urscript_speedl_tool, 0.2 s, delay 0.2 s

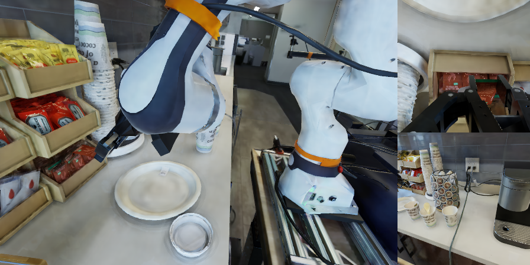R -207 281 395, -60 80 8, -15 -1 -99, 32. Camera 393, 4 46 89, 100 -9 0

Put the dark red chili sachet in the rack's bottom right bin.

speedl(in_tool([-0.045, -0.005, 0.058, 0.01, -0.12, 0.01]), a=5)
rq_move(255)
